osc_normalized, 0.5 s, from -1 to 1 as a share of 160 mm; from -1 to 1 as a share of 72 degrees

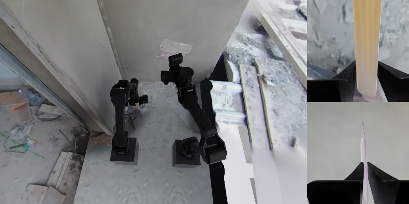R 400 -63 525, 95 31 2, -6 11 99, 3. L 357 155 60, 0 -9 -100, 14 -99 9, 24. Camera -175 0 1121, 47 3 -88, 5 -100 -1

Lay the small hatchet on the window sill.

[0.000, -0.002, 0.001, 0.000, 0.000, 0.000, 1.00, -0.012, -0.031, 0.271, 0.001, -0.022, -0.072, 1.00]
